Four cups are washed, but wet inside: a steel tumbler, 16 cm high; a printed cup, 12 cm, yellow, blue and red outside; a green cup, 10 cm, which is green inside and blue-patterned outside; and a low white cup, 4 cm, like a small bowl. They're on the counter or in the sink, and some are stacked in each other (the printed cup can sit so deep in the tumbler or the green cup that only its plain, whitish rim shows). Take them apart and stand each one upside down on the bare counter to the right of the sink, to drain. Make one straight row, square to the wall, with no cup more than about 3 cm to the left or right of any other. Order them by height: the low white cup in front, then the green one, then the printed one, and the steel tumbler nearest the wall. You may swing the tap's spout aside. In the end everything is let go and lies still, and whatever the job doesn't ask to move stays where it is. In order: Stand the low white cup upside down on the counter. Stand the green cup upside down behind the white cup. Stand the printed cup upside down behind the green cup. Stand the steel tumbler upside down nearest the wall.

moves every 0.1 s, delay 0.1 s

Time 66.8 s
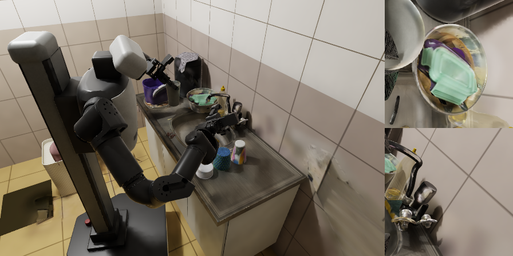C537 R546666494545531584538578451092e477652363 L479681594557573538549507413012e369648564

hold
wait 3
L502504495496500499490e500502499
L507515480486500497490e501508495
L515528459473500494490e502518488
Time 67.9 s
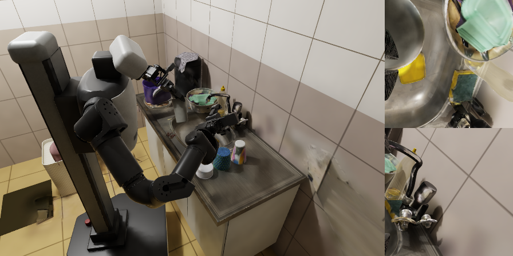C537 R546666494545531584538578451092e477652363 L494691563574565486544436436012e373662554

L554490426438491482490e522539461
L556483437438490483490e526537459
L555483449441490485490e529533459
L552487459446490488490e530528460
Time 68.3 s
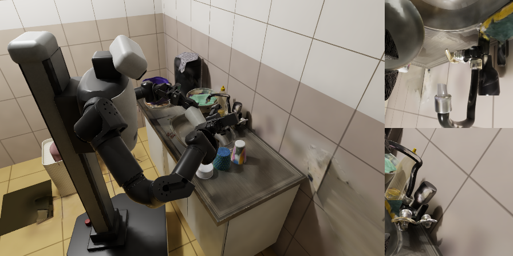C537 R546666494545531584538578451092e477652363 L517685539591517461524404516012e381675539

L546494466453491492490e529522463
L538499470462493496490e525516468
L529501475472495498490e520511476
L518500483483498498490e513506485
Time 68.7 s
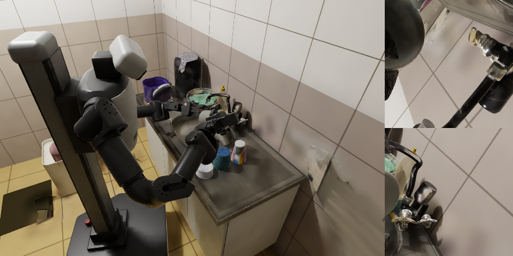C537 R546666494545531584538578451092e477652363 L533684529595490472512426566012e390682528

L508499490493500499490e506503494
L502498496
L500496498
L500496498
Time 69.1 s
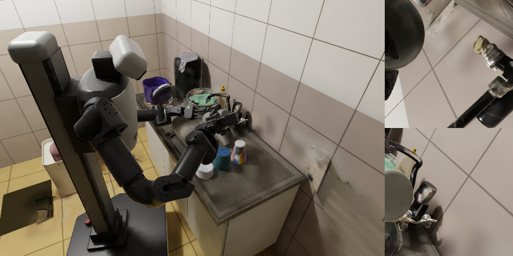C537 R546666494545531584538578451092e477652363 L535685527596488473511430570012e393683525

L500497498
L500497498
L500497498
L500498499
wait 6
R501503505500499501500
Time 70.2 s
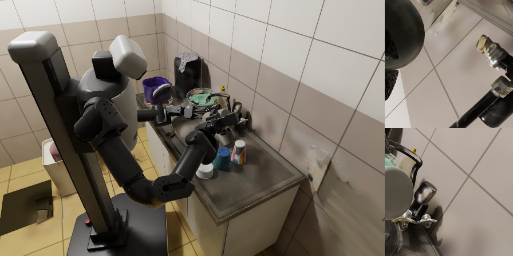C537 R546666494545531584538578451092e477652364 L535684527595487473511430571012e393683526

R502506510501499502500
R502506514501498502500 Le495495518
R501504511 Le494494523
R502503510 L499504497
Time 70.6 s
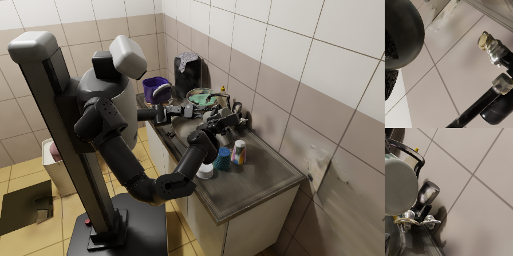C537 R547669498542532585537579452092e478653367 L535683527595487473510430571012e392683529

R501505512 L500503499
R500504511 Le496494517
R500504511 Le496493520
R501505512 L499502499
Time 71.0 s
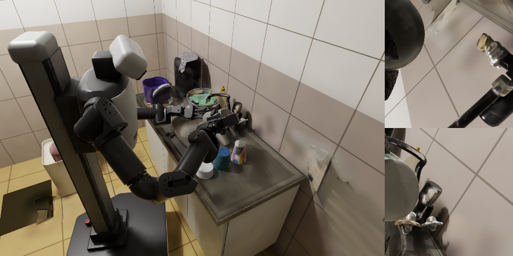C537 R547672502542532585537579452092e479655370 L535684527595487472511430571012e391681532

R500504510
R500504510
R502505511
R500504511 Le498496511
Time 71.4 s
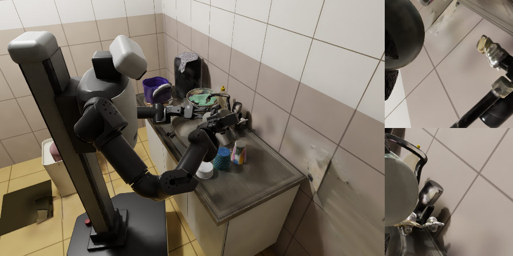C537 R547674506542532585537579452092e480656373 L535684527595487473511430571012e391681535

R501501506500500500460 Le498496510
R501499502500500500460
R501498501500500500460
R501498501500500500460
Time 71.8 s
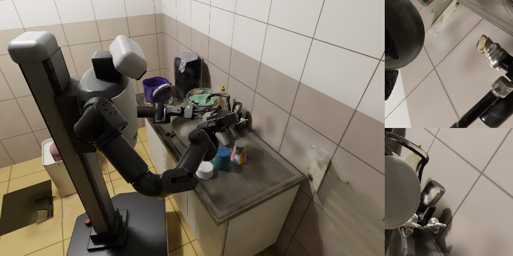C537 R547674507542532585537580452080e480656375 L535684527595487472511430571012e390680536

R501498501500500500460
R501499501500500500460
R500498501 L500499500500500500540
R500498500 L500499500500500500540
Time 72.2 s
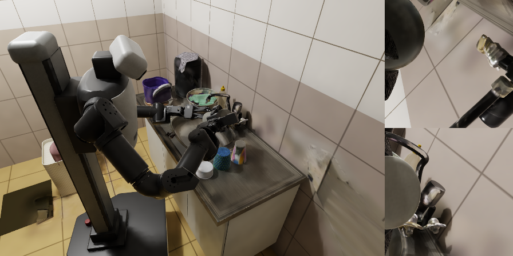C537 R547674507542532585537579452080e481656375 L535683527595487473511430571016e390680537

R502492499 L499497501500500500540
R502485498 L498496503500500501540
R505475495 L496490506500500501540
R507469493 L494486508500500500535
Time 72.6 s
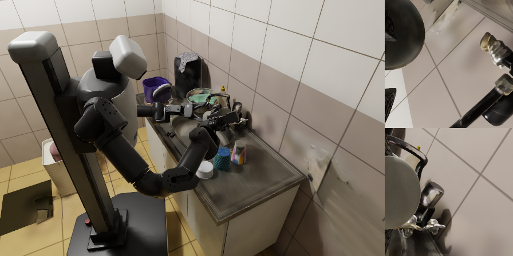C537 R548669506541533585536580452080e482654374 L534680528595487472511431571078e389679537

R509463492 L493483509501499500521
R509462492 L493483509501499500509
R508472492 L493486508
R507483492 L494492509
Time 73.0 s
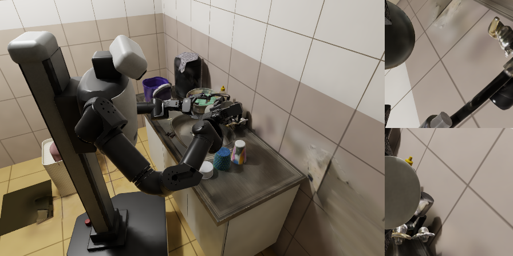C537 R551658503542532585537580452080e484650372 L531673531595486473510430571093e386678538

R504494494 L496498506
R503496497 L499500503
R502498499
R501498499
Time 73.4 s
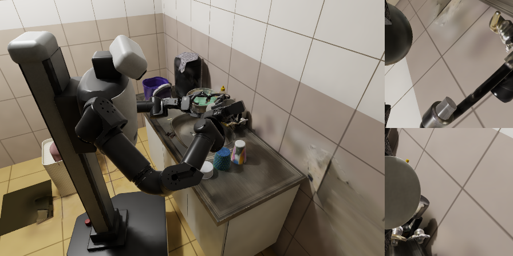C537 R552656502542532585537579452080e485649372 L530673532595487473510430571093e385677539

R501498499
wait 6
R502501500e500501501
R509504501499501497490e501501504
R520508502497502494490e503501509
R527513504495503491490e506501514
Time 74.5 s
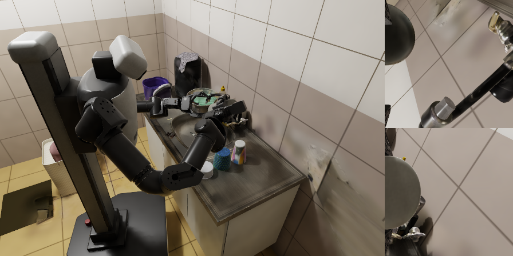C537 R555658502544532584540577450080e485649374 L530673532595487473510430571093e385677539

R533516504494503489490e507501518
R536521505492503488490e507501521
R539525504490502487490e508501524
R539528505487501486490e508500527
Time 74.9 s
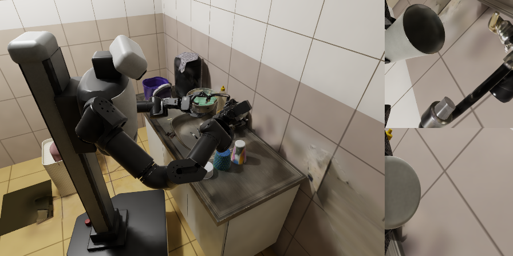C537 R570665504553531579551562441080e488649381 L530673532595487473510430571093e385677539

R538532503485501486490e508499528
R535533502485501487490e507498528
R531535500484500488490e506497527
R527536499482499489490e506496527
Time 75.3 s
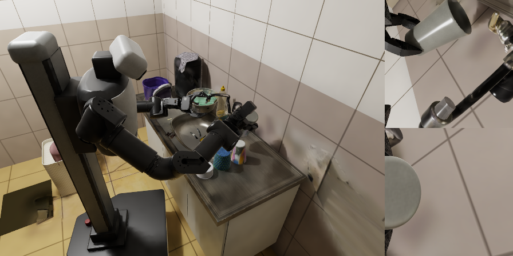C537 R585678504561536571561536429080e490649392 L530673532595487473510430571093e385677539

R524534498482498490490e505495527
R520530497483498491490e504496524
R517527495485498493490e502496521
R512522496488498494490e502497517
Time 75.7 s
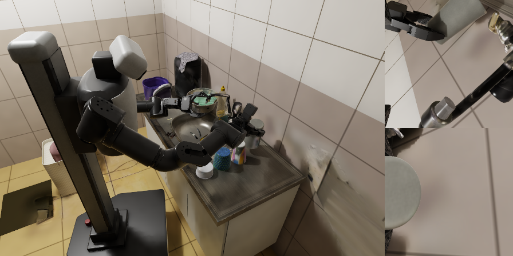C537 R594692503564544562567508426080e492647402 L530673532595487473510430571093e385677539

R509516496491499496490e501497513
R505510498494499498490e501498508
R502504500497500499490e500499504
hold
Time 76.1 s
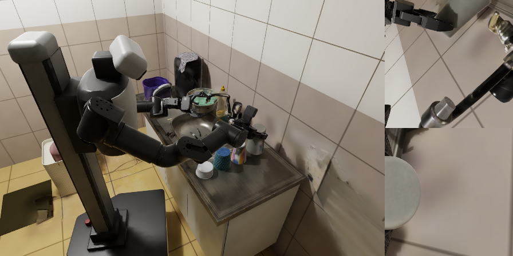C537 R596695501565547560567501426080e492646405 L530673532595487473510430571093e385677539

hold
hold
hold
hold
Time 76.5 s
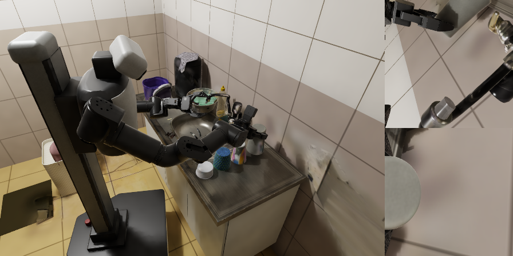C537 R596695502565547560567500426080e492646405 L530673532595487473510430571093e385677539

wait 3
R500506500
R500512500
R498516500
R498514499
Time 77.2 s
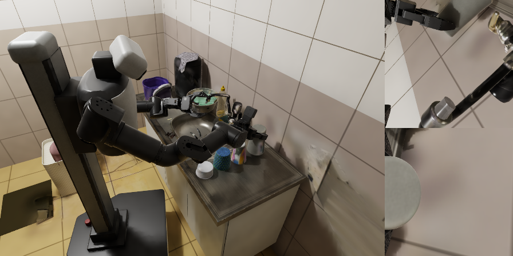C537 R596698502566547559567500426080e492647406 L530673532595487473510430571093e385677539

R499509500
R499506500
R498506501
R499505500500499500514
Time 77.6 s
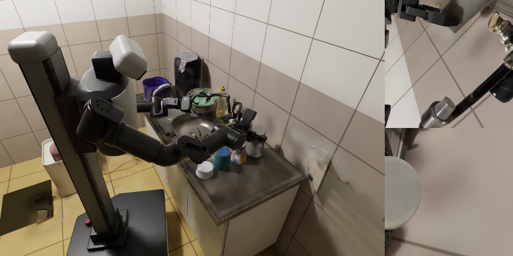C537 R596700502566547559567500426080e491648407 L530673532595487473510430571093e385677539

R499504500500499500513
R499503499500500501512
R498504499500500501506
R498503500
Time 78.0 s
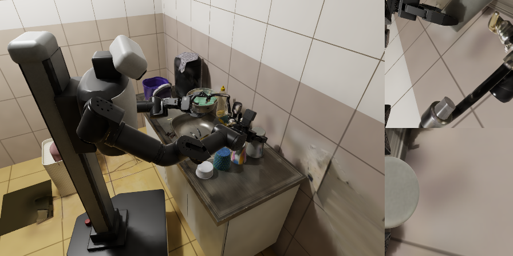C537 R596700502565546560568500426092e491648408 L530673532595487473510430571093e385677539

R499503499
R499503499
R499502499
R497487497
R495472494
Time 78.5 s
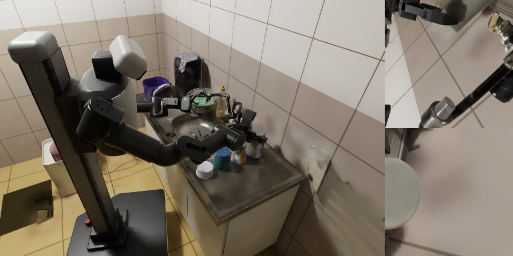C537 R595700501565548560568500426092e492647405 L530673532595487473510430571093e385677539

R496457494e509485473
R495453495e509482476
R495454495
R494455495
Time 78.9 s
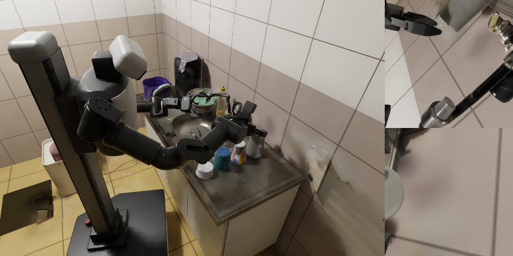C537 R592685499565548560567501426092e494643397 L530673532595487473510430571093e385677539

R498469497
R501486499
hold
hold
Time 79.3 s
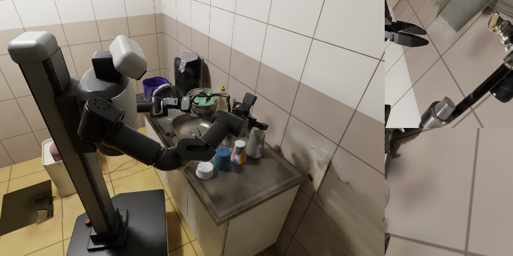C537 R592677498565547560568500426092e495640394 L530673532595487473510430571093e385677539

hold
hold
hold
hold
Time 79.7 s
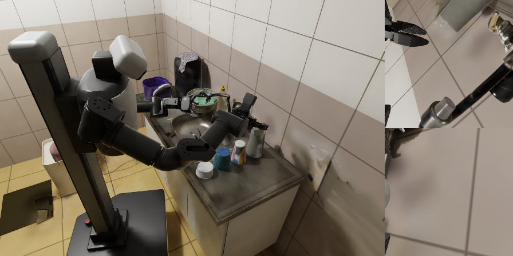C537 R592677498565547560568500426092e495640394 L530673532595487473510430571093e385677539

hold
hold
hold
hold
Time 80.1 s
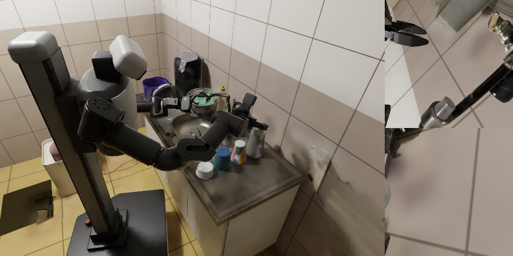C537 R592677498565547560568500426092e495640394 L530673532595487473510430571093e385677539

hold
hold
hold
hold
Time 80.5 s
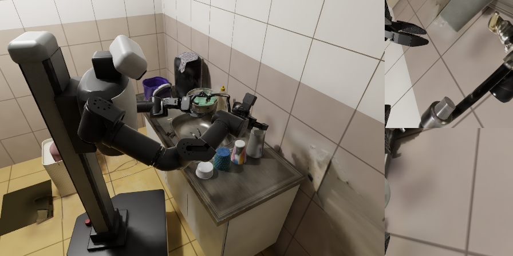C537 R592677498565547560568500426092e495640394 L530673532595487473510430571093e385677539

done
